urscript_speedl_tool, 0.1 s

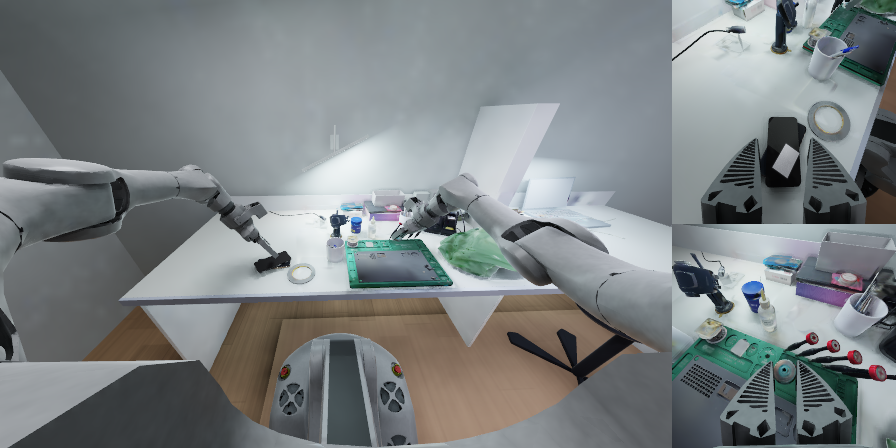R 295 501 749, -25 82 52, 90 0 44, 40. L -278 495 642, 38 89 23, 60 -4 -80, 89. Base. Camera 577, 0 50 87, 100 0 0

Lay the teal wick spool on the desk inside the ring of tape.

speedl(in_tool([0.025, -0.133, -0.033, 0.12, 0.03, -0.09]), a=5) # right
rq_move(178) # right
speedl(in_tool([0.000, 0.000, 0.000, 0.00, 0.00, 0.00]), a=5) # left
rq_move(65) # left
set_base([0.000, 0.000, 0.00])
